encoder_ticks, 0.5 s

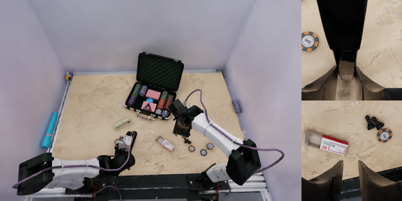R joints 33 80 64 -63 11 52, 216 -171 124, 25 -7 -97, -33 -94 -1, 24. L joints -73 66 19 -8 -43 -43, 159 111 36, 76 -22 -61, -28 -96 0, 24. Camera -147 -5 1000, 55 -2 -83, -3 -100 1
2426,2960,2775,1331,2178,2636,24,1214,2804,2269,1959,1562,1555,24

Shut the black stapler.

2220,2832,2675,1317,2131,2406,25,1338,2870,2401,1791,1763,1600,0
